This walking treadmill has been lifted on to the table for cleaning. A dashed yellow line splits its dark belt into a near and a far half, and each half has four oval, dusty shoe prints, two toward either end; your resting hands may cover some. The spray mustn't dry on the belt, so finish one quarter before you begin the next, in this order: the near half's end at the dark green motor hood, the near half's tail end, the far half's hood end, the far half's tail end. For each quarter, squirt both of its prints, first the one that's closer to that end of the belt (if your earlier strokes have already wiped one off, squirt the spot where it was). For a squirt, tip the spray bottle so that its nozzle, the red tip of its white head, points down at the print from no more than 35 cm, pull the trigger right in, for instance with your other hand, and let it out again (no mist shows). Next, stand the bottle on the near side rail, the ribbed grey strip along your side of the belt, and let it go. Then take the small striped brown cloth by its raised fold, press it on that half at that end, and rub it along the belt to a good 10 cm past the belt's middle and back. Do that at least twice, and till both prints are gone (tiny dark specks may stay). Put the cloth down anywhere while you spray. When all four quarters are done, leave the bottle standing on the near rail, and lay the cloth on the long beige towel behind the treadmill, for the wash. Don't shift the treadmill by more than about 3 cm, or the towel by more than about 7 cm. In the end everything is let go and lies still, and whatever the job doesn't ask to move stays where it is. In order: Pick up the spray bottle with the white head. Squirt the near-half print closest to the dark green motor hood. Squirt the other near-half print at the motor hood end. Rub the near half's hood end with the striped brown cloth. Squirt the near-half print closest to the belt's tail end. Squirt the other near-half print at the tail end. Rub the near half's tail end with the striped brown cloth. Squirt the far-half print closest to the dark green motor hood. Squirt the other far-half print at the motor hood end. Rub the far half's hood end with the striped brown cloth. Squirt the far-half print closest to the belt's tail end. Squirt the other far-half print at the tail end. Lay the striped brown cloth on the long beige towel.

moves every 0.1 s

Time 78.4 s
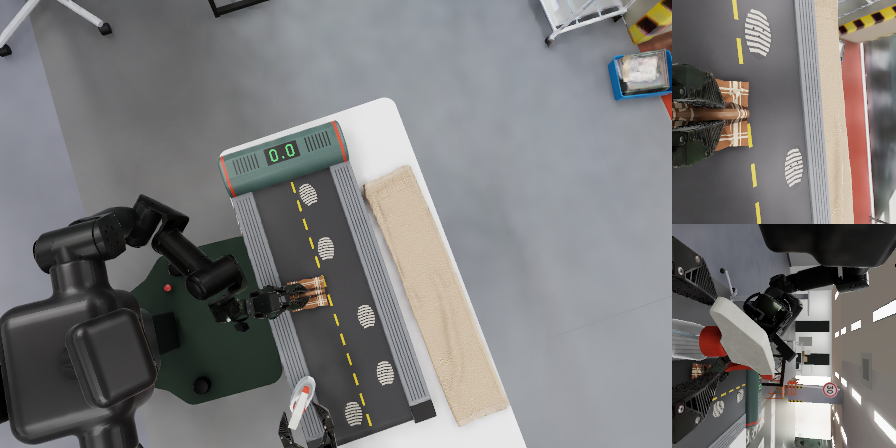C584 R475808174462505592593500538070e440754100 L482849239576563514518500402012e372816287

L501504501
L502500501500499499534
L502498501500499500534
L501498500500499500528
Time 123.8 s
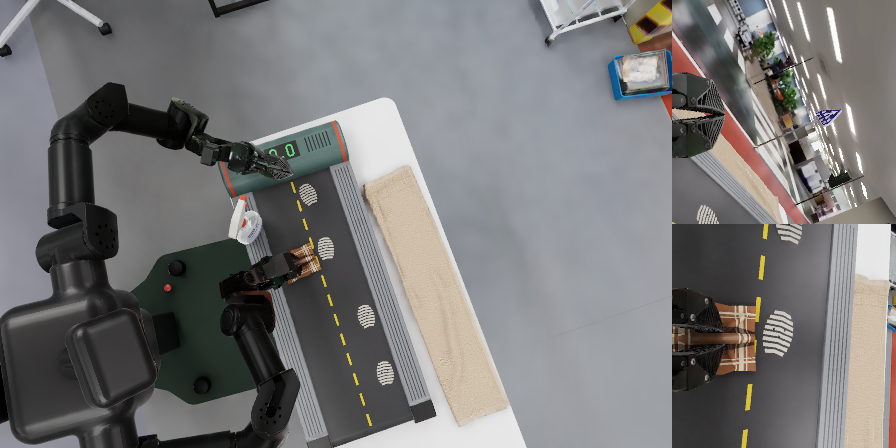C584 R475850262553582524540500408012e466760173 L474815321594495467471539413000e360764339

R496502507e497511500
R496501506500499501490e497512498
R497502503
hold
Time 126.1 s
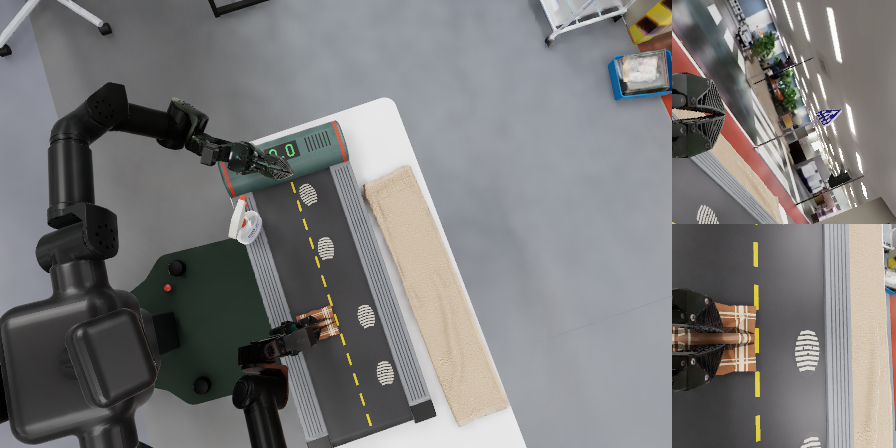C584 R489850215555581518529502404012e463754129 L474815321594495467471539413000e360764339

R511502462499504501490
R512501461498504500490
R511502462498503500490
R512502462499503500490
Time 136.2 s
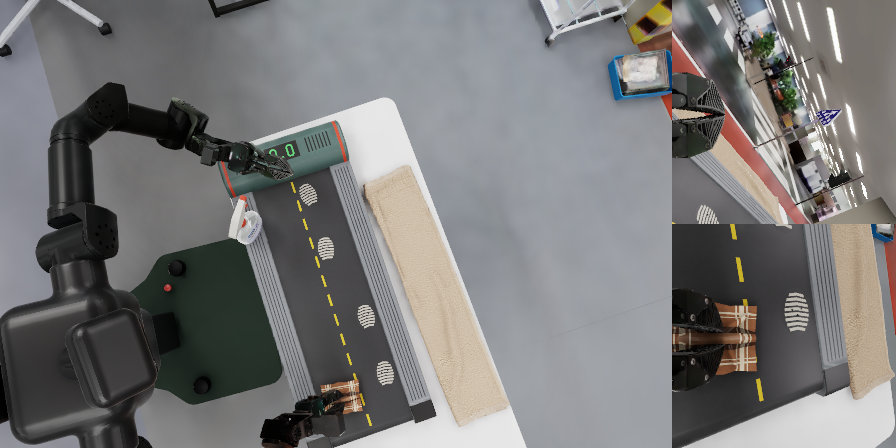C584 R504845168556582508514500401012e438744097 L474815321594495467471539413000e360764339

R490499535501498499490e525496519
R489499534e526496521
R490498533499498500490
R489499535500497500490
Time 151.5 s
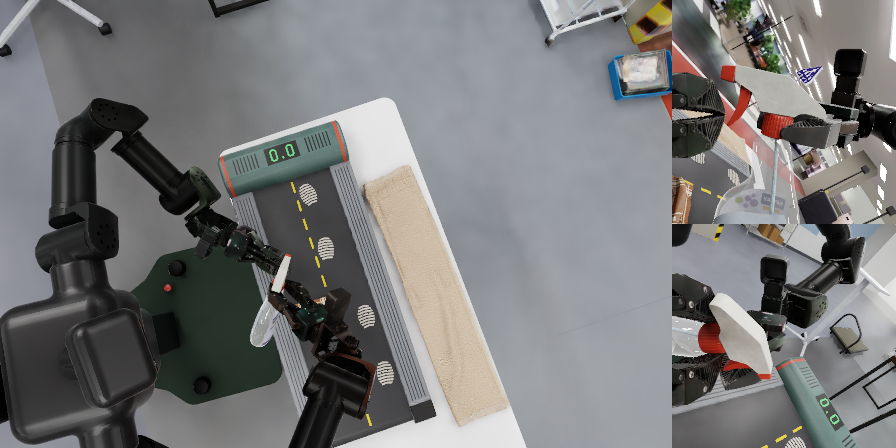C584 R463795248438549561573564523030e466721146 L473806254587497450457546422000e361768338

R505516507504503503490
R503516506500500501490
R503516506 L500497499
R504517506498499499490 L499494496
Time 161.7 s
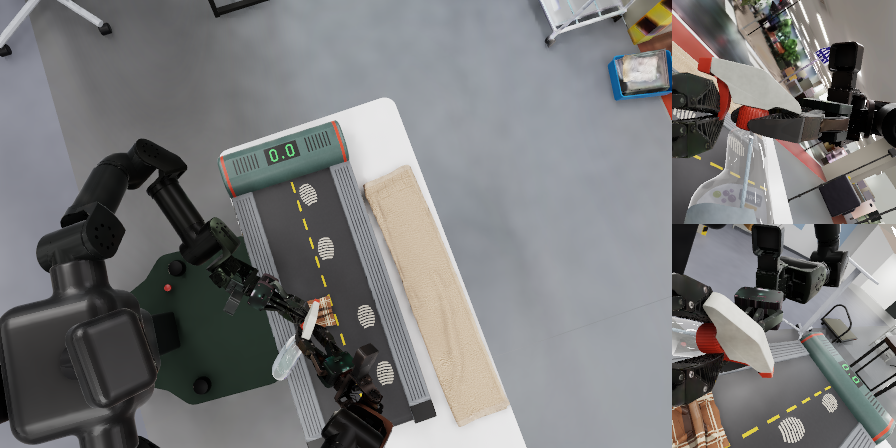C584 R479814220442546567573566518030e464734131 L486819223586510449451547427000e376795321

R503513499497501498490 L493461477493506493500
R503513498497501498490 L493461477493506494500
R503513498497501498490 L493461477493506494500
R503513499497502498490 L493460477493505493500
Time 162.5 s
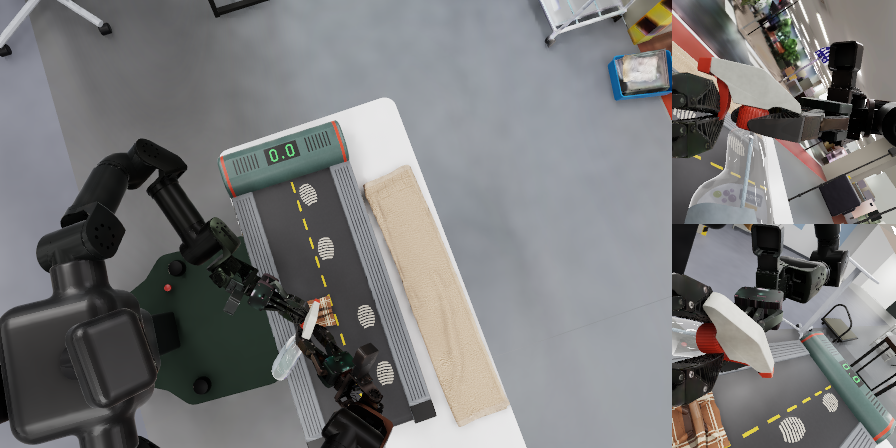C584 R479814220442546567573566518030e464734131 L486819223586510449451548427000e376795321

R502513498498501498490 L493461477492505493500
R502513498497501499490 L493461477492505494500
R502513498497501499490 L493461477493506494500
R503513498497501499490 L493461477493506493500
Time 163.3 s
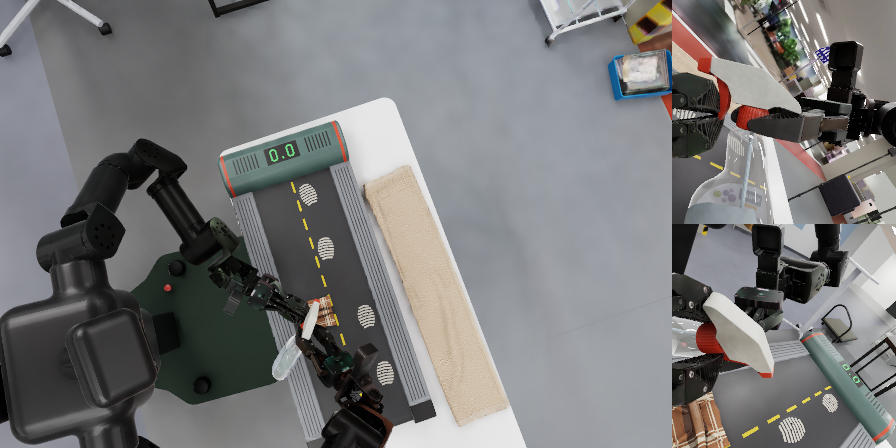C584 R479814220442546567573566518030e464734131 L486819223586510449451548427000e376795321

R503513499497501499490 L493461477493505494500
R503512498497501499490 L494460477492505493500
R503512498497501498490 L494460477492505493500
R502512498497501498490 L493460477492505493500
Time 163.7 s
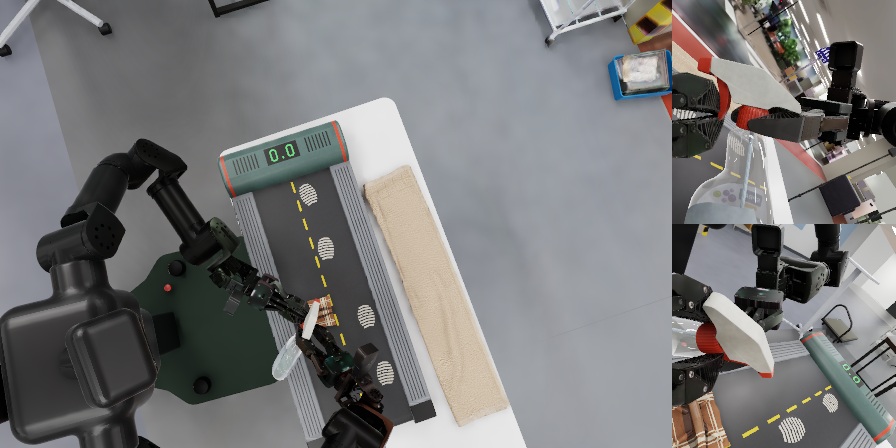C584 R479814220442546567573566518030e464734131 L486819223586510449451547427000e376795321

R502513498497501498490 L493461477493506493500
R502513498497502499490 L493461477493506493500
R503513499498502499490 L493461477493505493500
R503513499498501498490 L494461478493505493500
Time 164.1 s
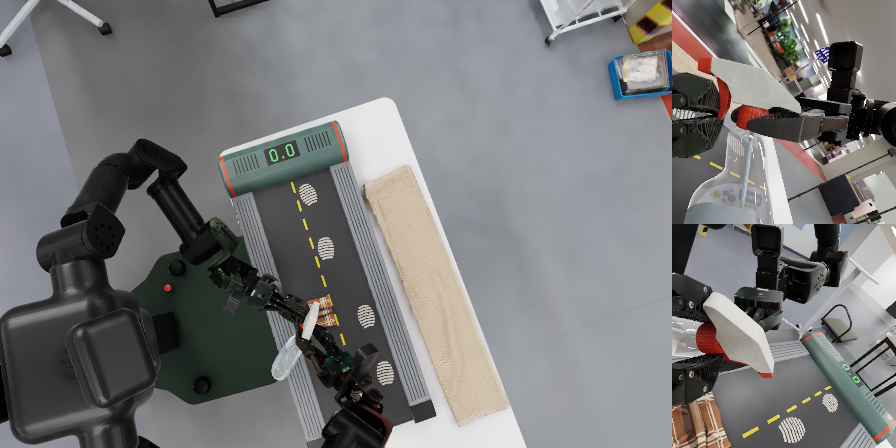C584 R479814220442546567573566518030e464734131 L486819223586510449451548427000e376795321

R503513499497501498490 L494461477493505494500
R502513498497501498490 L493461477493505494500
R502513498497501498490 L493461477493506493500
R503512499497501498490 L494460477493506493500
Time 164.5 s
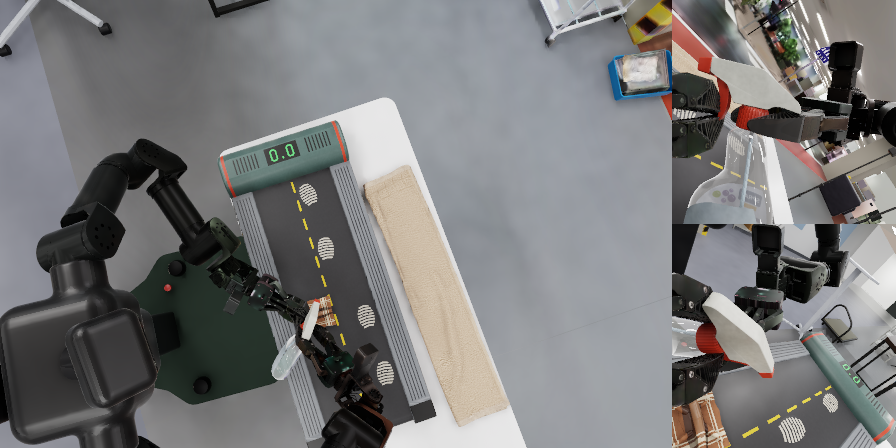C584 R479814220442546567573566518030e464734131 L486819222586510449451547427000e376795321

R503512499497501498490 L494460477492505493500
R501507497497501498490 L494465480492505493500
R500503494497501499490 L495470483493505493500
R497494489 L495477488494505494500
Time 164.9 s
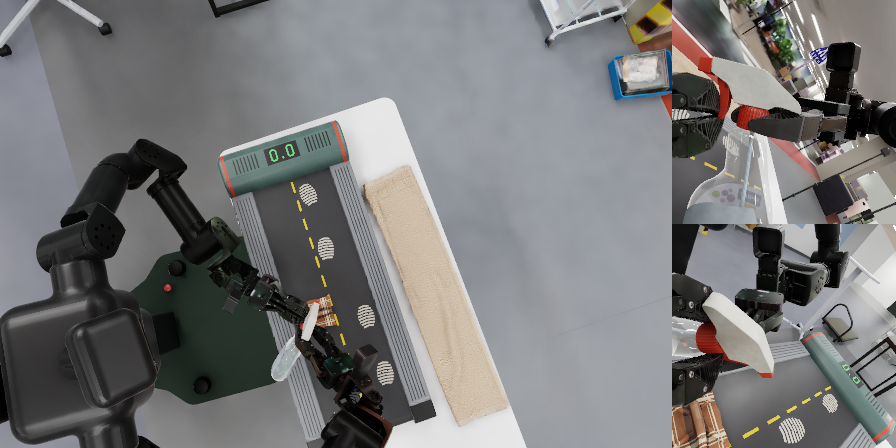C584 R478812219442547567573566517030e463732129 L486818222585506447451547426000e376795321

R495486486 L494486494495504495500
R494480485 L488490502496503496500
R494477485 L482491505497502498500
R496479485501501498490 L478500515499499500540
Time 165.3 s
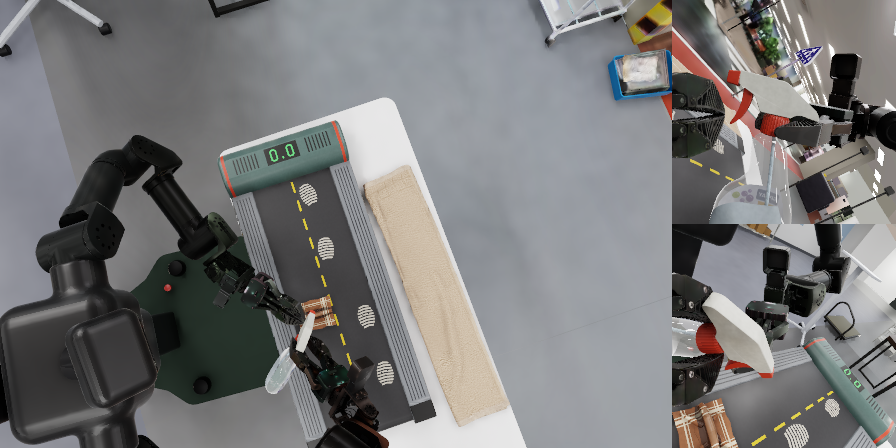C584 R476804213444549567574565515030e459727122 L480813223583499445451545426004e372793324

R498482487503501497490 L475505521500498502540
R505494483507502495490 L481509525499496505540
R511502481510503492490 L488510528498493506534
R513509474512504491490 L497512530497489508522
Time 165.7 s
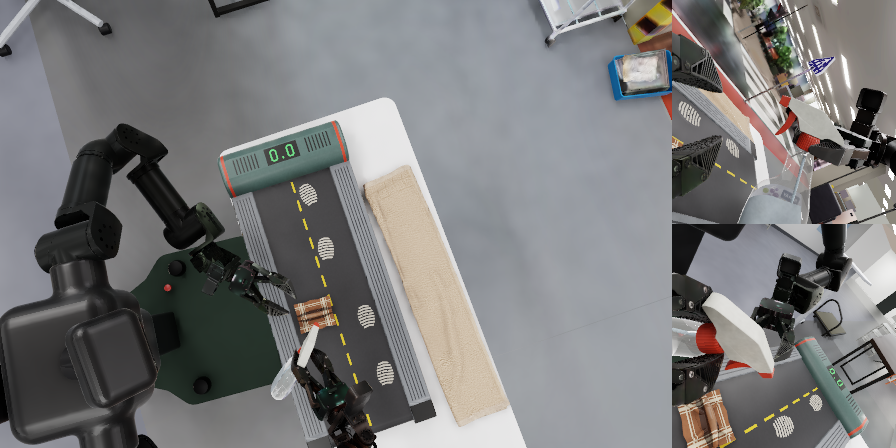C584 R479801206451546574581555520030e452729112 L474816234588504452454540420052e366787328

R513509472514504490490 L503515529495487510512
R510508469515504490490 L505515525495486511500
R508507467515504490490 L505516523495486512500
R505505465514505490490 L504514516495486511500e494512491
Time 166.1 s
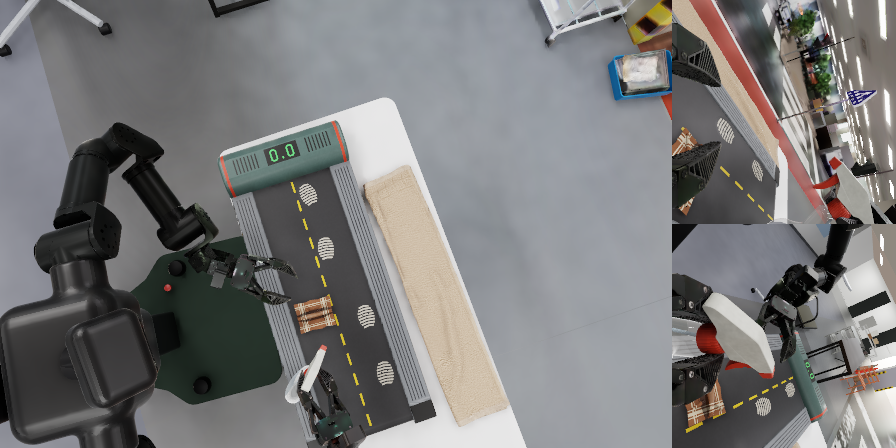C584 R483803193462536585590535526030e443738100 L477822244594516470467526409059e364787328

R503505464514505490490 L505515512495485511500e496518486
R499502465514504491490 L504515504494485511500
R497503464512504491490 L505513499495486511500
R494501464511504491490 L505513491494486511500
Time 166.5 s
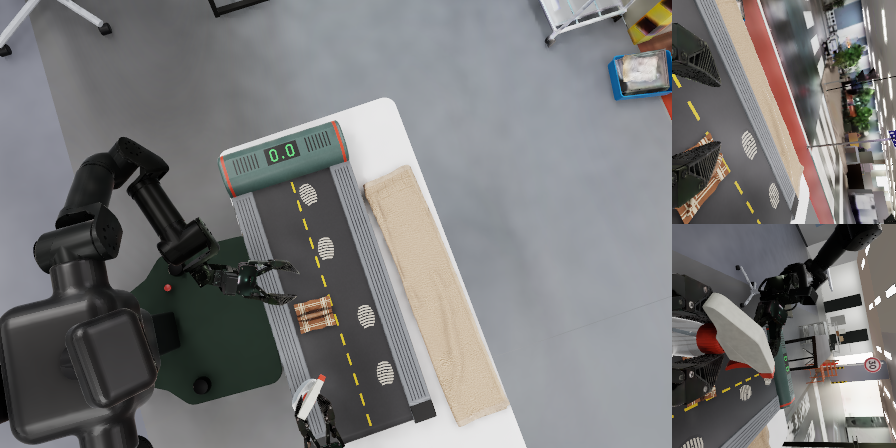C584 R482803180470524592595517526030e434744094 L478828246595529487482516403059e364795321

R493500465511504492490 L506512487494485510500
R493502469510504493490 L506513480494485511500
R492506473508503494490 L506514477494486511500
R494511482505502497490 L506512473495487510500
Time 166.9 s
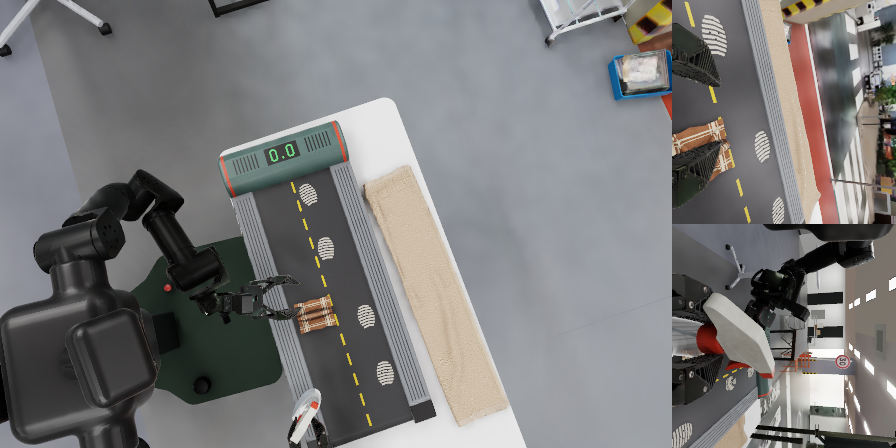C584 R479803167477512597597501523030e429748092 L480834237589545507505505400059e371810301

R497515490 L504512475496489509500
R498512496501500500490 L503508481497493506500e503515458
R499508498 L502507486498494504500e499510464
R499507500 L500509487498494505500
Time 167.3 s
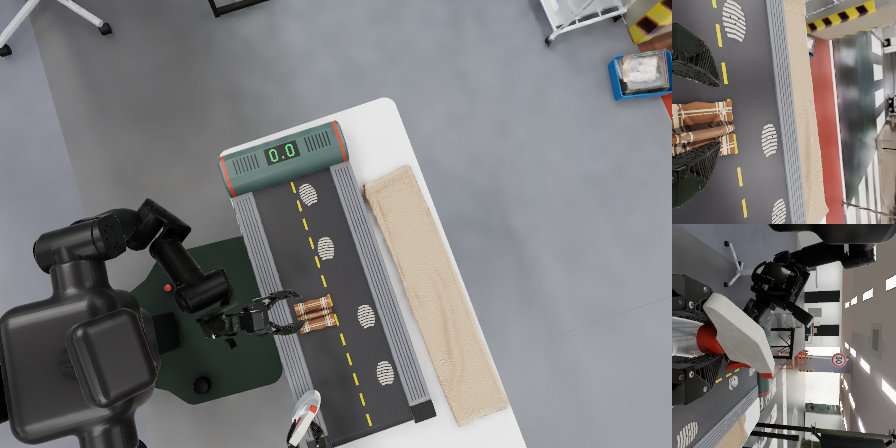C584 R478806165478511597597500523030e431750093 L481837229584552514516501401059e373816284

R500505500 L500508487499496505500
R501504500 L501507490499497503500
R500503500 L501506493499497502500
R500502501 L499505494499497503500
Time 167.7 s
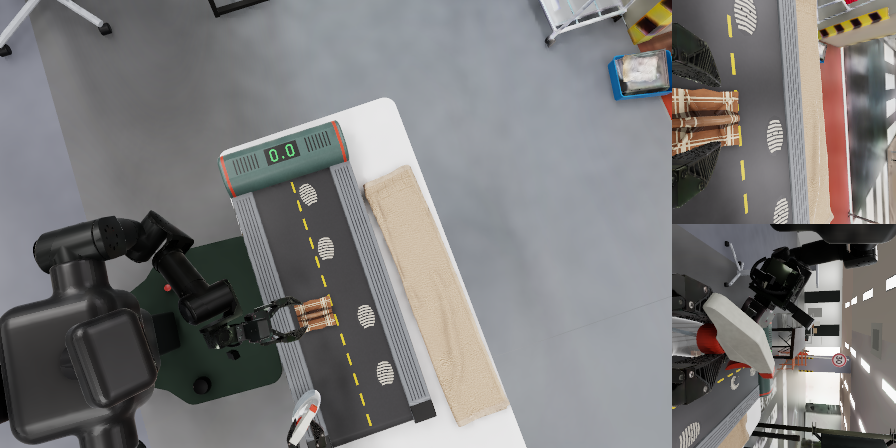C584 R478808165477511597597500523030e432750093 L481838225581556517521500402059e375818276

L499505493499498503500
L500505493500498502500
L499505495500498502500e498501486
R500500499503499501540 L499504496e497501490
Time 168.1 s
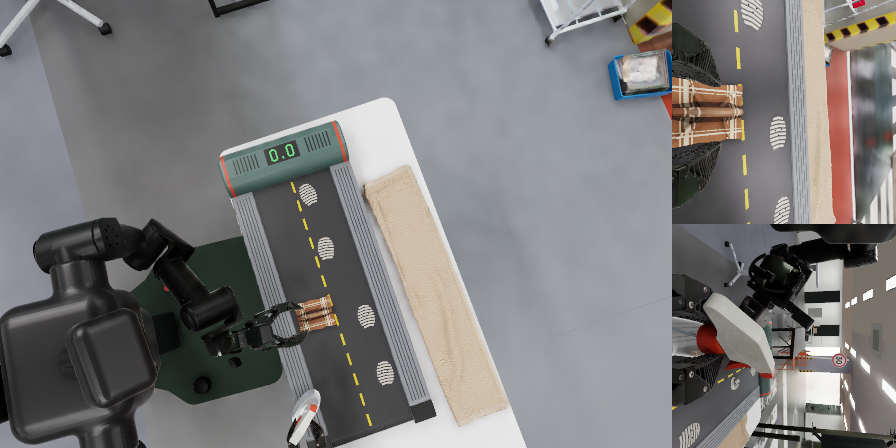C584 R478808165477511597597500523030e432750093 L482839223580558519523499403059e375818271

R500499499507497502540 L499504499
R499502500504497501537 L499503501
R498505500500499501520 L499503501
R500502499499500500507 L499503501
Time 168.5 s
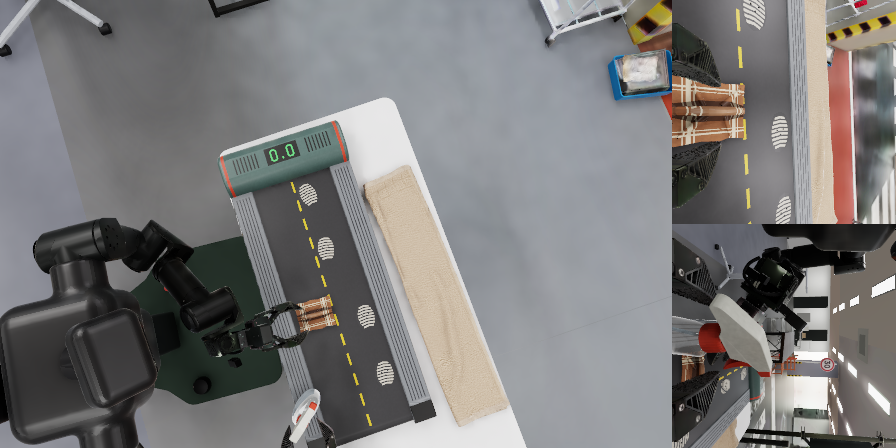C584 R478807165475505597597500525069e436753096 L481839222579558519524499403059e375818270

L500502501
hold
hold
hold
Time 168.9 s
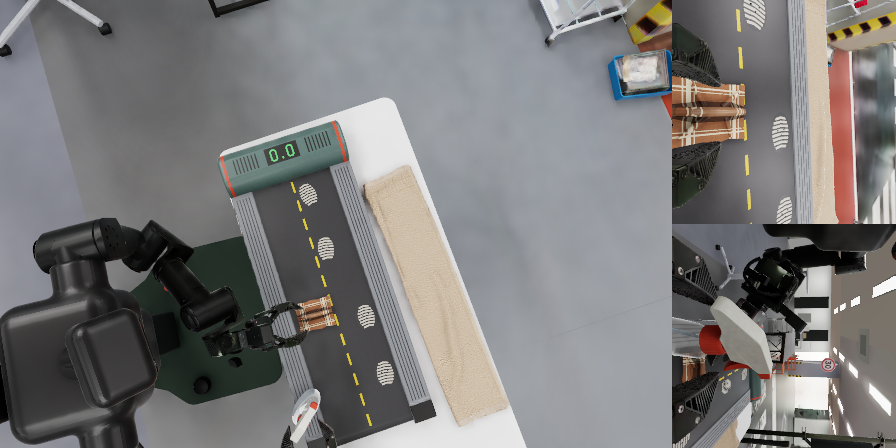C584 R479807165475505597597500525070e436753096 L481840222579558519524500403059e375818270

L503503501500500500481
L507506503500500500481
L511508505500499500485
L513509506501499500494
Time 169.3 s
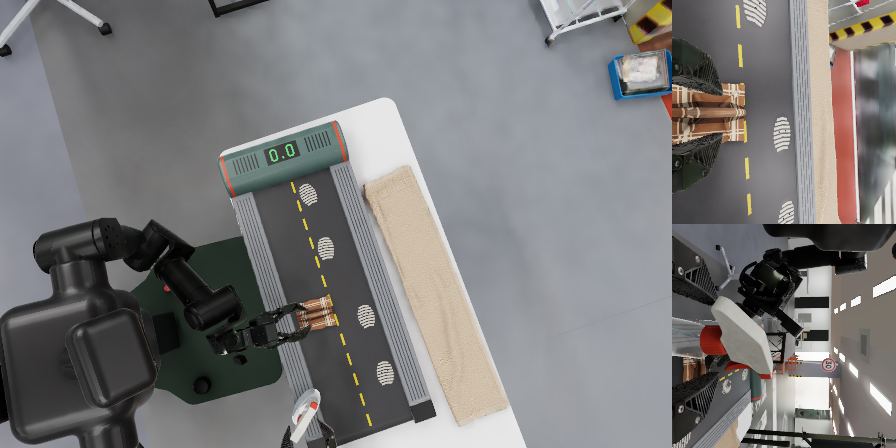C584 R478807165475505597597500525070e436753096 L483842223579559519524500403042e376818271

L512508505
L509506503
L506506502
L504506502500499499500
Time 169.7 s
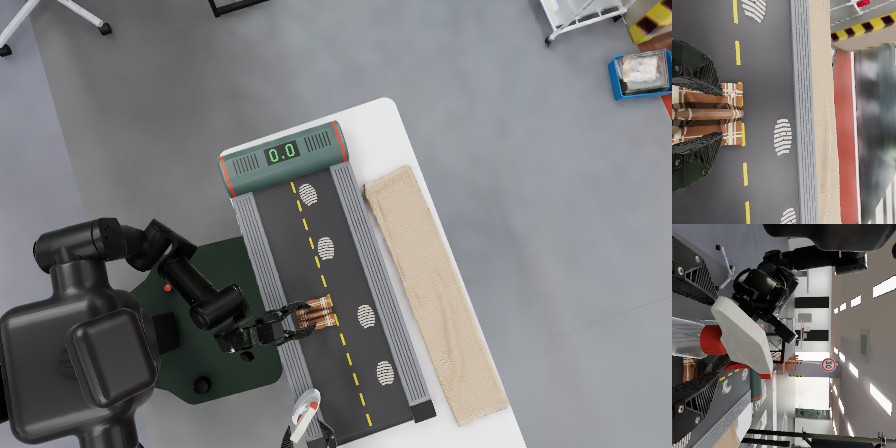C584 R479807165475505597597500525070e436753096 L487846224578559520524500403040e377818271

L503505502
L502505500e506499506
L501505499e507499507
L502505500
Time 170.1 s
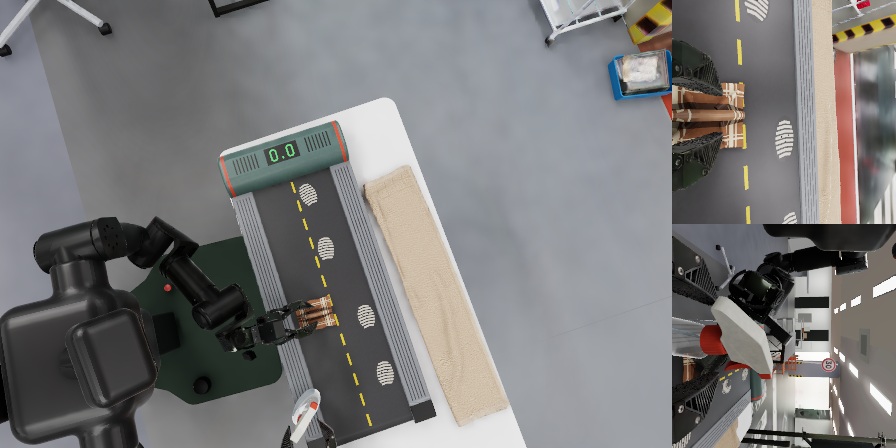C584 R479807165475505597597500525070e436753096 L487849225579558520525500403040e378818273

L500503499
L500500500500500500460
L501499500500500500460
L501499500500500500470
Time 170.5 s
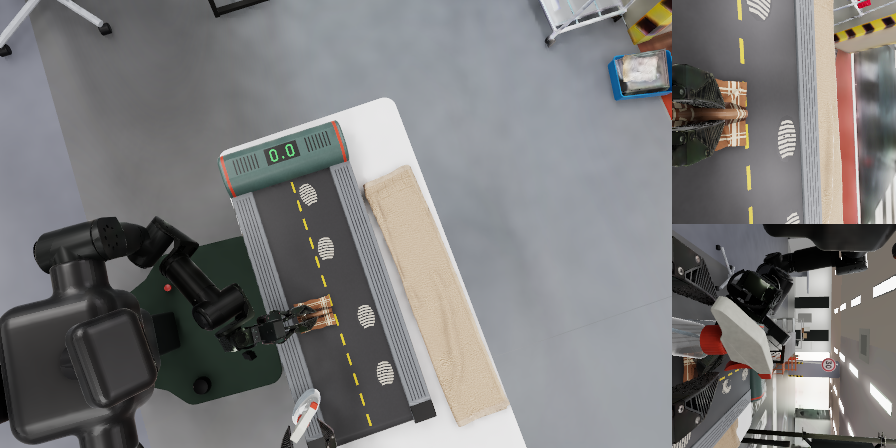C584 R479807165475505597597500525070e436753096 L487849225578559520525500403012e378817273

L501499500500500500489
L501499500500500500489
L501499500500500500489
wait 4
L500494501
L500488502
L501484514
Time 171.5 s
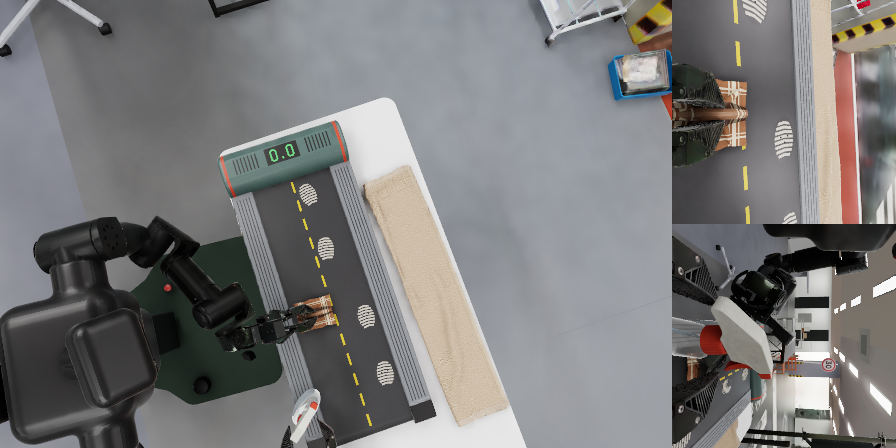C584 R479807165475505597597500525070e436753096 L487846226578559520524501403012e379817274

L501485525
L501492536
L501497537
L499501535500499500490
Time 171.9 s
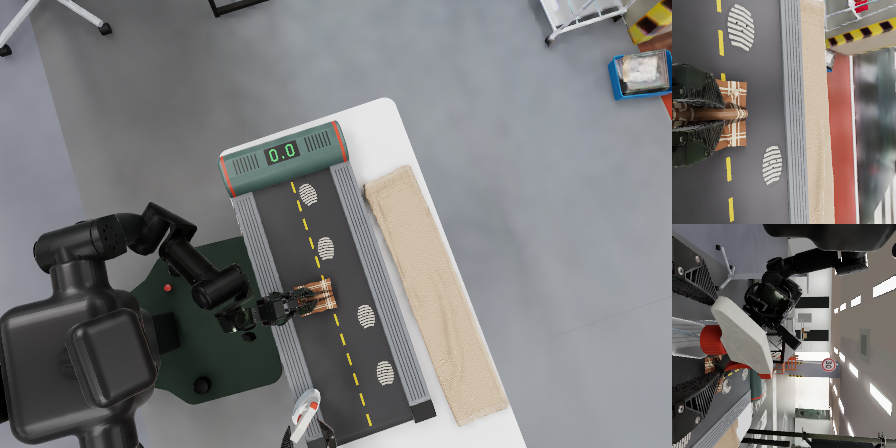C584 R479807165475505597597500525070e436753096 L488844239578559520525500403012e377816283

L499500535
L499500536
L499500536
L499501535
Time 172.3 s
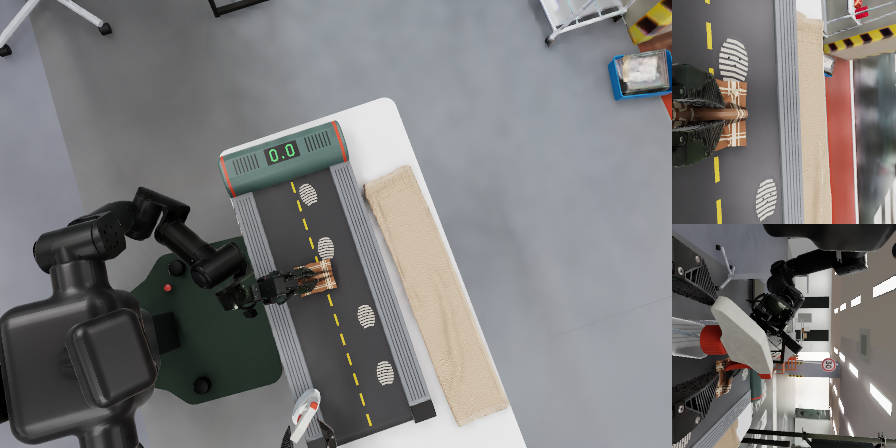C584 R479807165475505597597500525070e436753096 L488844253578559520525500403012e373814293

L499501536e486494517
L499500535e486494515
L498500536500498500490
L499500537
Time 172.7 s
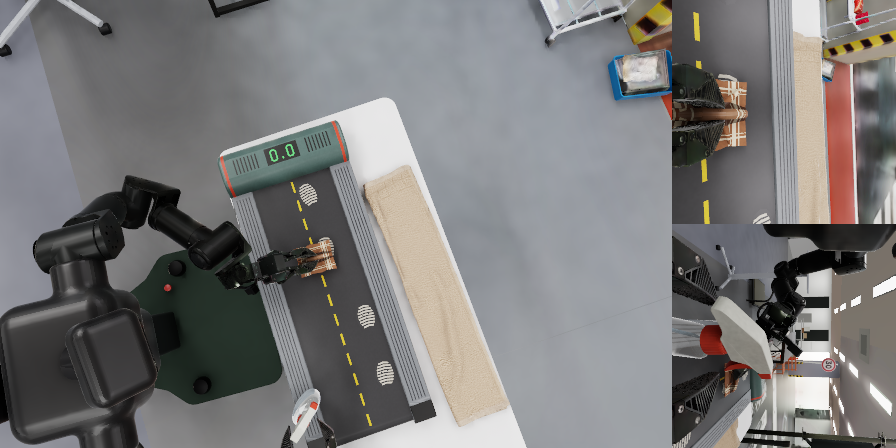C584 R479807165475505597597500525070e436753096 L488844267578559521526500403012e368811300

L500500535
L499500535
L499501536
L499501536
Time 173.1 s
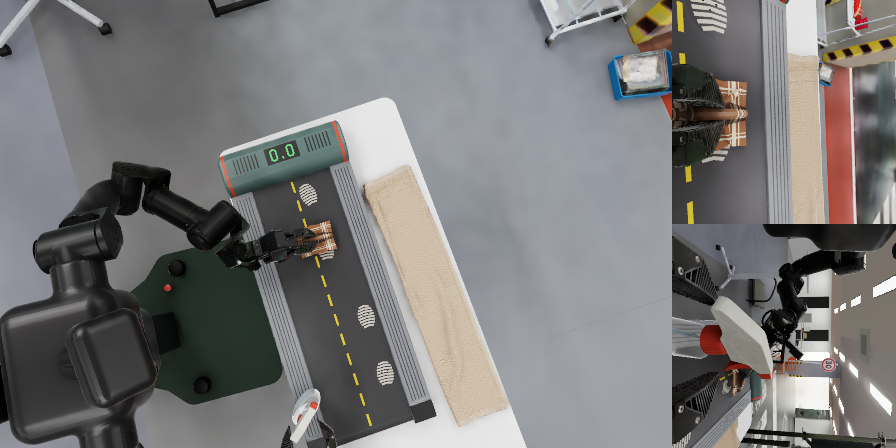C584 R479807165475505597597500525070e436753096 L489844281578559521526500403012e365806308

L499501536
L498501537
L499501536
L499501536e490490511
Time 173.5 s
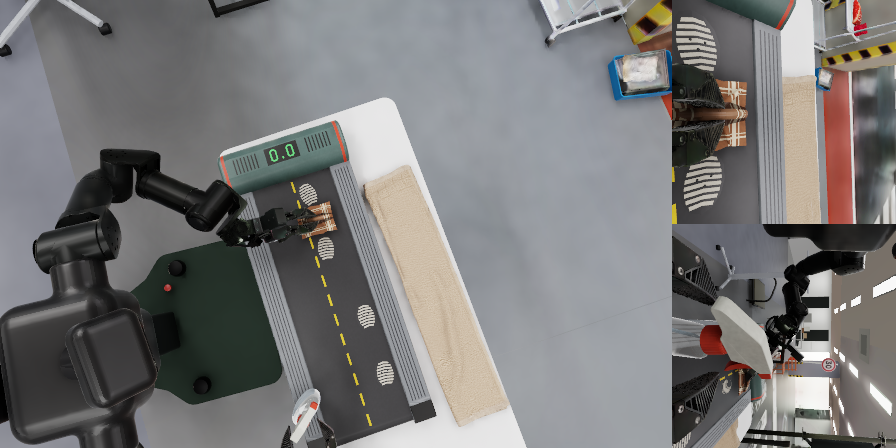C584 R479807165475505597597500525070e436753096 L489844295578559521526500403012e361801315

L498502537e490490510
L498502537501498500490
L498503536
L499504535
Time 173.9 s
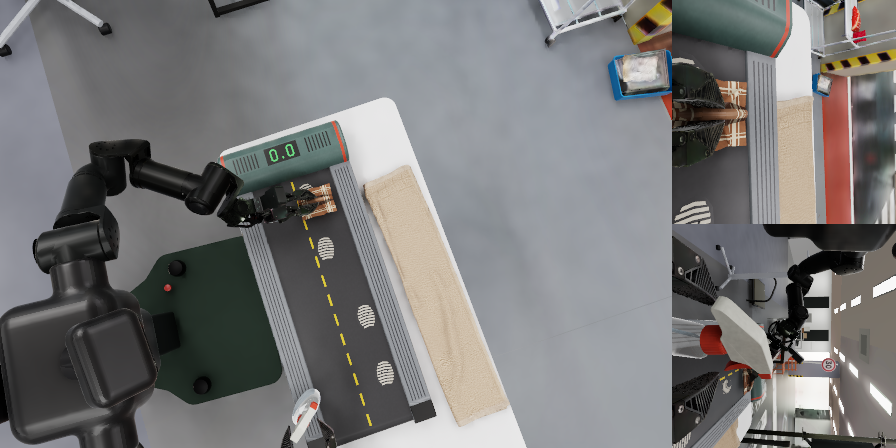C584 R479807165475505597597500525070e436753096 L489845309578558522527500404012e358797319

L498504528
L498508517
L499514508
L498514505
